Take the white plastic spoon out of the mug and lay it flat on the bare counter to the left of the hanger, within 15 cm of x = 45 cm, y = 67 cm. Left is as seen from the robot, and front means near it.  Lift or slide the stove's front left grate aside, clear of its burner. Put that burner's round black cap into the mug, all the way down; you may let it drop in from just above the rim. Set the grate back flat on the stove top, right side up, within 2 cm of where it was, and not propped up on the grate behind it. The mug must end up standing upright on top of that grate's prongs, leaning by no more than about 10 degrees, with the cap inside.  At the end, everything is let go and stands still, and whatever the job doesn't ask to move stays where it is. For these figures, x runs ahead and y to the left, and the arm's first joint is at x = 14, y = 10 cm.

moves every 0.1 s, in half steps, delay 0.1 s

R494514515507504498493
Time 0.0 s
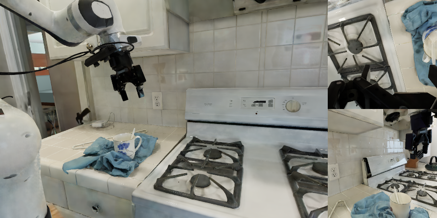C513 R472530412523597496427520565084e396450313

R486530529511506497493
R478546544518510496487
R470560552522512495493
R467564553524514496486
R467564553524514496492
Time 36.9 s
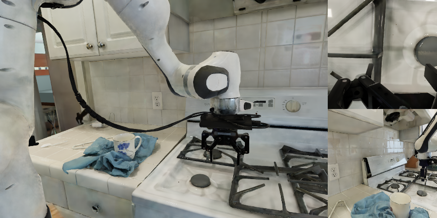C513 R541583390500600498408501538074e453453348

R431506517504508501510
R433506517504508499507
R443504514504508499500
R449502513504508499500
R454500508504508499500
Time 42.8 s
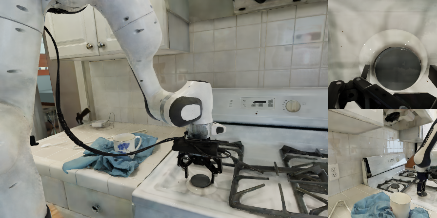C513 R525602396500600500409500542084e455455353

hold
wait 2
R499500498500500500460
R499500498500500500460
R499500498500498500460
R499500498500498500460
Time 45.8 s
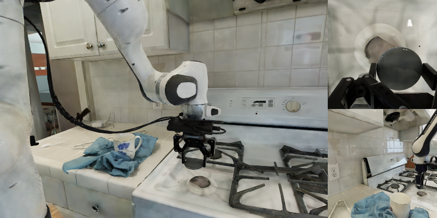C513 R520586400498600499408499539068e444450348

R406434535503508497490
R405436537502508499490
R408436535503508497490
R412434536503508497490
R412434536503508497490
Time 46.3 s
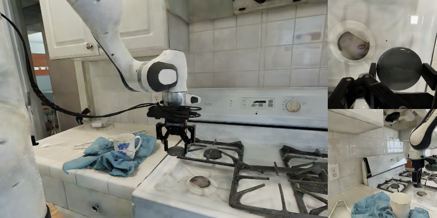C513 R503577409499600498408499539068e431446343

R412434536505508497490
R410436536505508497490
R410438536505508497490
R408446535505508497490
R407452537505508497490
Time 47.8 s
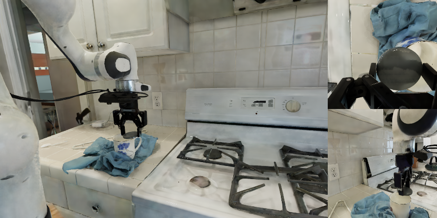C513 R462568428499600497408501539068e415444337

R472492521507508498490
R476494520507508498490
R476494520509508498490
R478494521509508498490
R478496521509508498490
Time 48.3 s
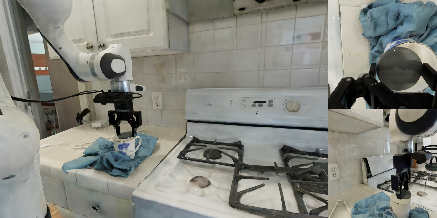C513 R458569430499600497408501539068e415445338

R480496522509508498490
R482496522506508500490
R487494519506508500490
R491492516506508500490
R493490517509508498490
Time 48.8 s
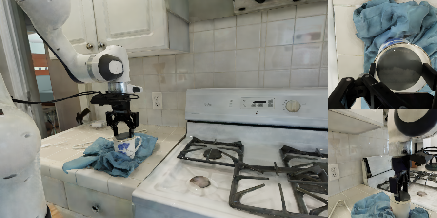C513 R455570430499600496408501539068e415445338

R495488517509508498490
R495488517509508498490
R495488511506506500490
R498490506
R502492501
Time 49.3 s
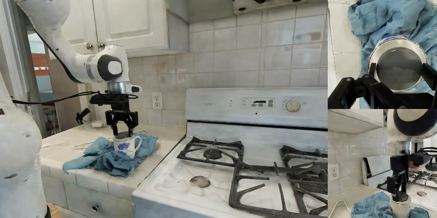C513 R454569433499600499409500541068e415445338

R505492497
R503494497
R501498496
R499500496
R499502496
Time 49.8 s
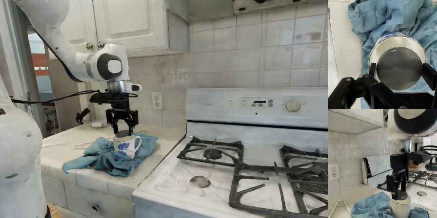C513 R455568433500600500409500542068e414445337

R499502496
R499502496
hold
hold
hold
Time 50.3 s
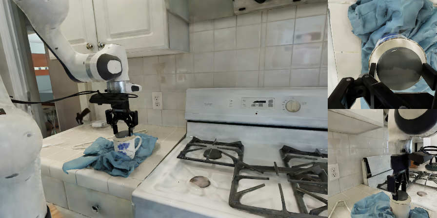C513 R455569432500600500409500542068e414445337

hold
R500500500500498500516
R500500500500498500516
R500500500500498500516
R500500500500500500510
hold
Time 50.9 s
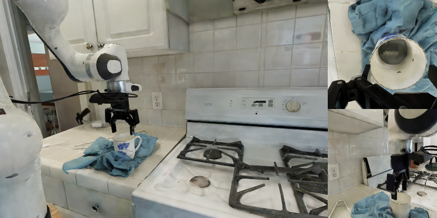C513 R455568433500600500409500542084e414445337

hold
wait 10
R521490491
R543480480
R566472468
R584466458
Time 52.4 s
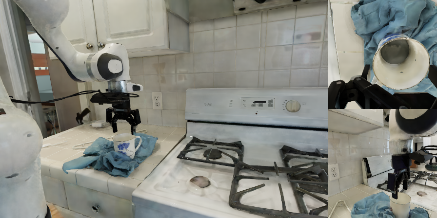C513 R457568431499600501409499542084e414444336

R591470454498498499489
R593476452499498498489
R593484452497498497483
R595490453497498497492
R596494451495496497486
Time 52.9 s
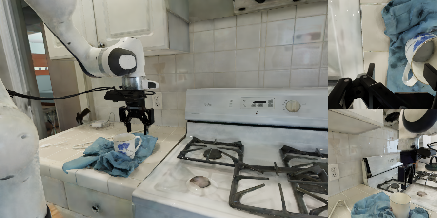C513 R472565424498600502410498543068e415444334

R597498454495496497493
R599502454495496497489
R601504456495498497495
R602508459495498497491
R604510459495498495495
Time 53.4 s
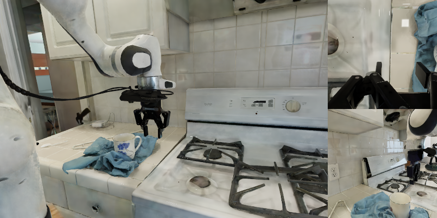C513 R489565414499600501410499543052e419444335

R605512462495496495491
R607514462497496495500
R609514463497496495493
R612516462496496493500
R612516462496498493493
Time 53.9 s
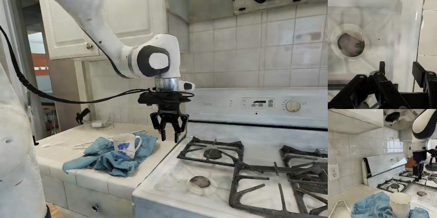C513 R503567406500600501410499543041e424445337

R609518463496498493500
R609518463496496493494
R610518461496496493500
R612518462496496493494
R612518460496496493500
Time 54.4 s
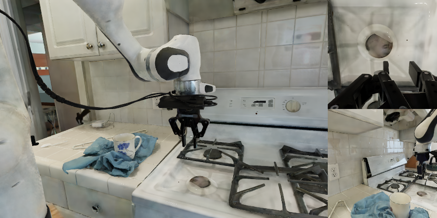C513 R521570397502600500410502543032e433446340

R612518460496496493494
R612520460496496493500
R612520460496498493494
R612520460495498495500
R612520460495496495493
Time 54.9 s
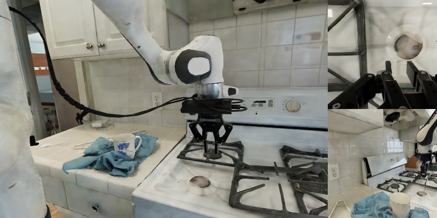C513 R537572389504600500410504543022e442448343

R613520458495496495500
R612522460496496493494
R610522459496496493500
R610522459496498493487
R610522461495498495489
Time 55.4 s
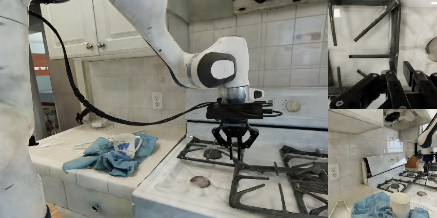C513 R554574381507600499410506543013e452452345

R586518473497498495492
R579518476
R572516480
R567514481
R556514486
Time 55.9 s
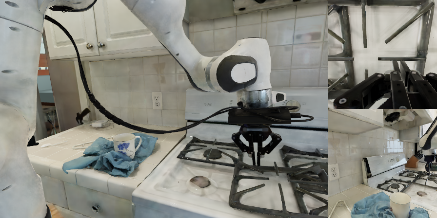C513 R565576376509600498410509543004e459456346

R549514486
R542512490498498499496
R539510492498498499514
R536510491
R534510490
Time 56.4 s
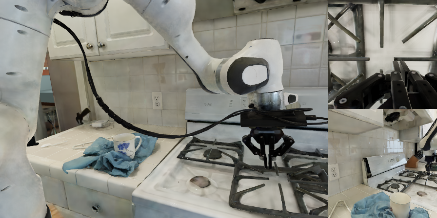C513 R572577373510599498410510542013e463459347

R532510490498498499492
R530510489499498502486
R527510491499498502489
R522508495
R515508498
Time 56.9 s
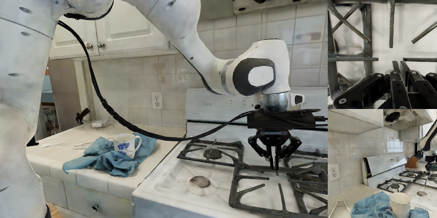C513 R575578372511599498410511542005e465460347

R511508499
R508506500
R508506500
R508506500
R506504500
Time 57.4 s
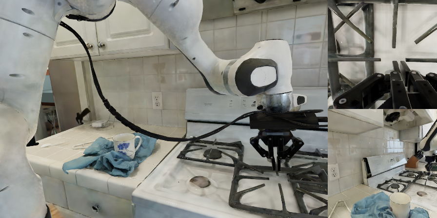C513 R576578372510599497410510542005e466461347

R504504501
hold
hold
R497498503
R497498503
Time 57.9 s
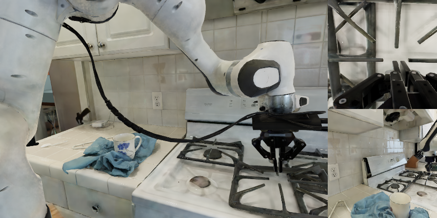C513 R577579371509600497410510542005e467462347

hold
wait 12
R501518498
R503536497
R505552497501500498496
R507562498501500496514
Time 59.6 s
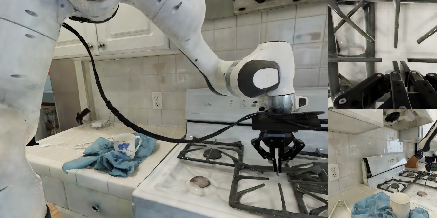C513 R576580372509600497409509541004e468462348

R513564499
R512550501
R512542501501500496492
R514534502503500495486
R512534503503500497489
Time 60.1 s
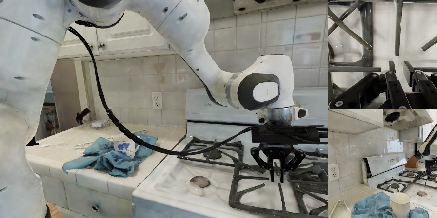C513 R576587371509600497410509542006e470464348

R512536501
R512536501
R514536502
R514530502
R514524502502498494496
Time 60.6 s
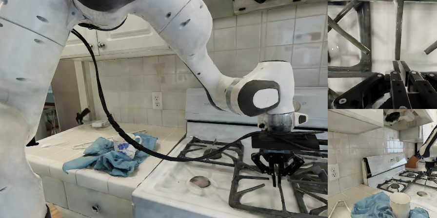C513 R576591371509600498410509542005e472466348

R514518502502498494514
R514514504
R512512503
R510514503501498496492
R507514504501498498486
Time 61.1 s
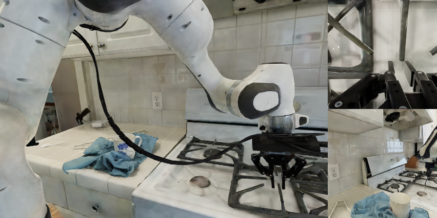C513 R577592371510599498410510542016e473466349

R506514502501498498489
R504508501
hold
R502494499
R502492499
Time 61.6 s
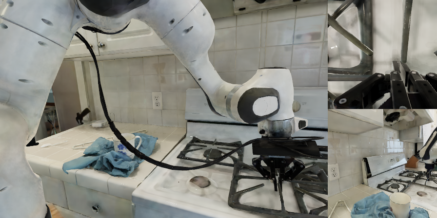C513 R578594371511599499410510542004e474467349

R502492499
R501494498
R501494498
R499496498
R499496498
R497498497
R496498499
R496498499
R496498499
R496498499
R496498499
R496500499
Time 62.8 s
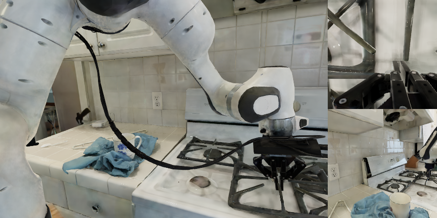C513 R579594371511599499410511542004e474467349

hold
hold
R498500499500500500540
R498500499500500500540
R498500499500500500540
